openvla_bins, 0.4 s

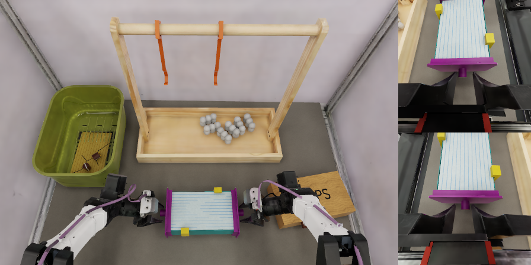R 148 277 965, -89 25 39, -2 -86 51, 43. L -131 274 957, 90 21 39, 1 87 -49, 44. Camera 1050, 1 -50 -86

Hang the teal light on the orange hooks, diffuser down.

143 116 119 131 129 131 129 114 117 118 131 127 125 127
